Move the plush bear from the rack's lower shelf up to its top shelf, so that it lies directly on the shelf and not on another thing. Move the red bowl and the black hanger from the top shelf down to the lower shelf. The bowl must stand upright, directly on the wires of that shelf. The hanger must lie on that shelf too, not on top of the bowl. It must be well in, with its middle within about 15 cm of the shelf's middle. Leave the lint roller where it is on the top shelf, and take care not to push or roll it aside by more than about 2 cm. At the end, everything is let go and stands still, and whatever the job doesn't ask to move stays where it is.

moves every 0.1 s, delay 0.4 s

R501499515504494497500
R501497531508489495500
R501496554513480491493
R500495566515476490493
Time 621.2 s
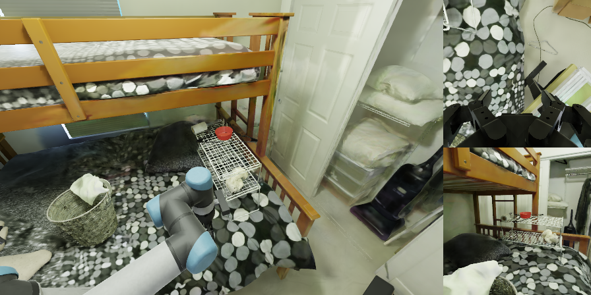C537 R486674343503600501533500406085

R500495576517472488486
R499495577517472487492
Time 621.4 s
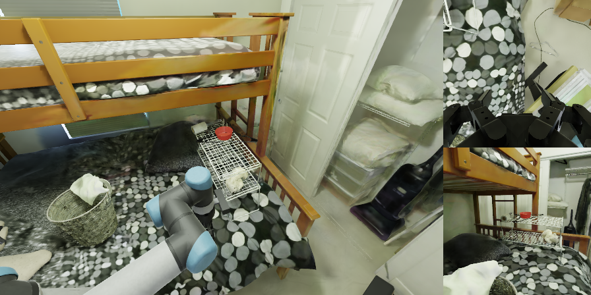C537 R487673348506600506539503408085

R499496577516472486486
R498496576515473486493
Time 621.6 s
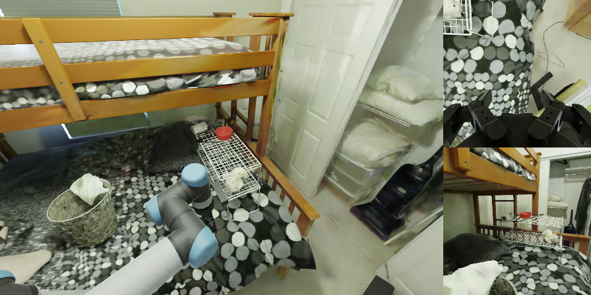C537 R487672356510599513548507413081

R497496576513476487486
R497495577513479486492
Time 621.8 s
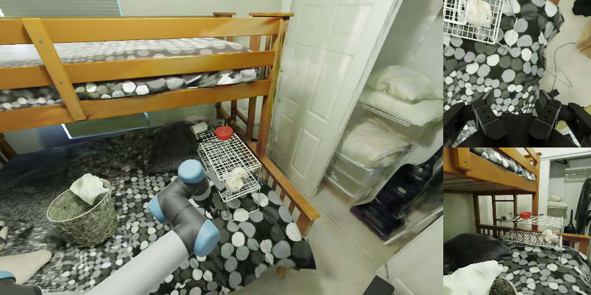C537 R487670370514595526563512423074

R496494577511483486486
R496494577510486485493
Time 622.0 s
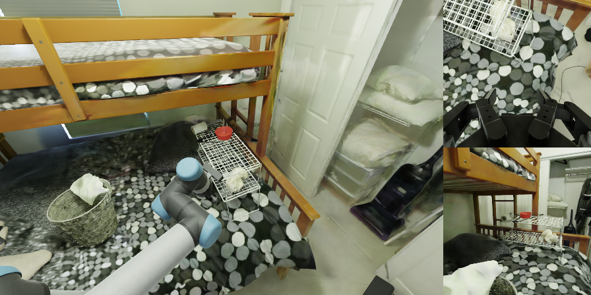C537 R487669384517591539577512437066

R495495576507490486487
R495495576507492486493
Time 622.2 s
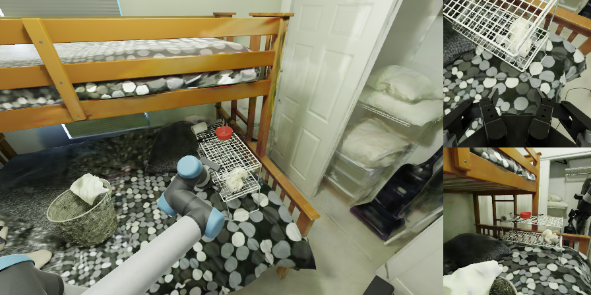C537 R487667401519584551588509453055

R495496576506495487494
R495496576506497487500
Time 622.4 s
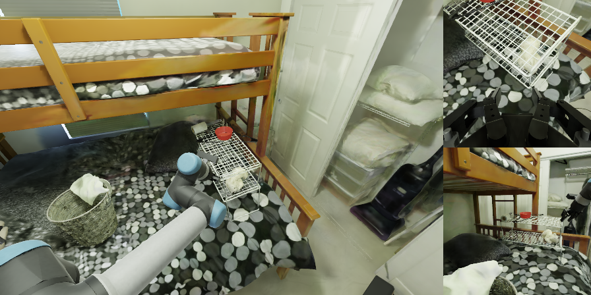C537 R486666411520579557591505460051

R495497576505499487500
R495496576505500487500
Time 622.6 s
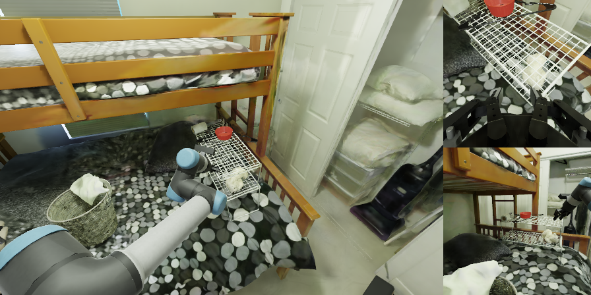C537 R486665425524574563594499466044

R495496576505500488500
R495497576505500488500
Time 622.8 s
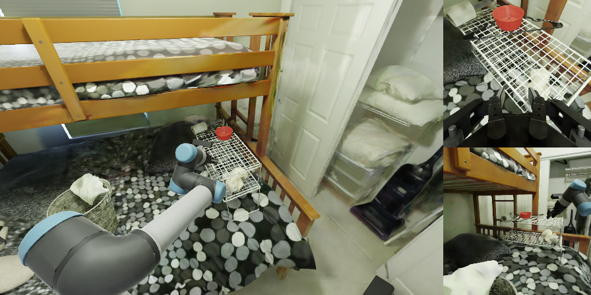C537 R485663443529568567594491468041

R495497576506500488500
R495496576506501488500
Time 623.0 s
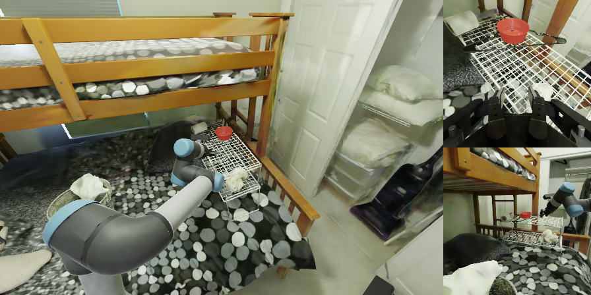C537 R484662456535563570593484468041

R496496572506501490500
R496497568504500493500
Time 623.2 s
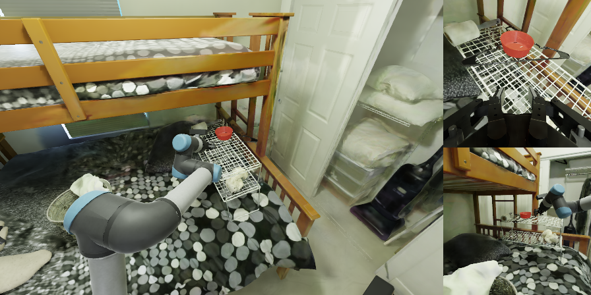C537 R483661467538559571592480467041

R497498554503499496500
R498497544
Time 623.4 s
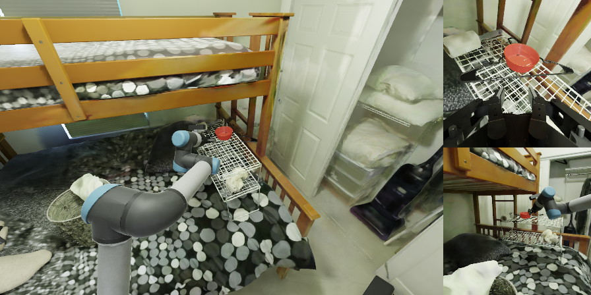C537 R483659484544551574590473466041

R499501523
R499504511
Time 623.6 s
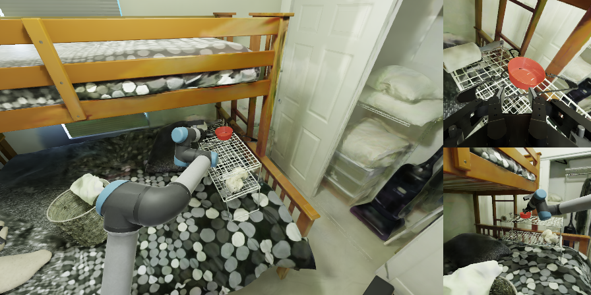C537 R482657493546547575588470464041

R498506501
R498505501
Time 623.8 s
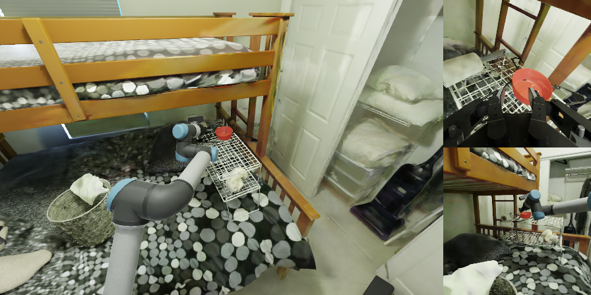C537 R482656505547544577588469464041

R498505500
R498505500
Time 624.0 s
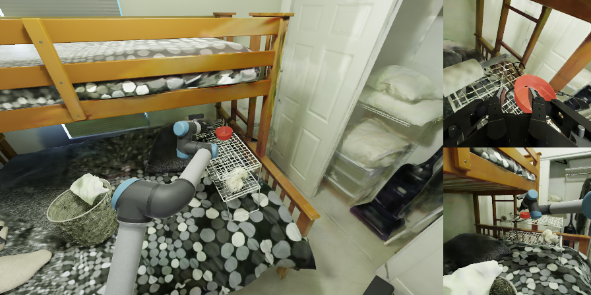C537 R482655507547544577588469464041

R499504500
R499502501
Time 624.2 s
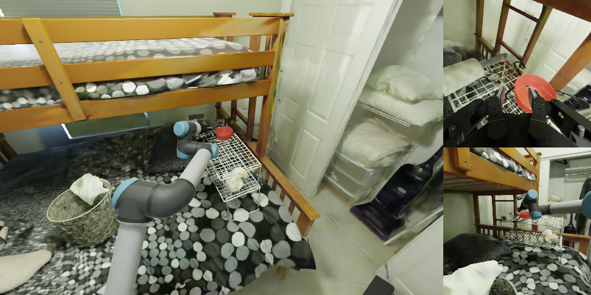C537 R482655507547544577588468464041

hold
hold
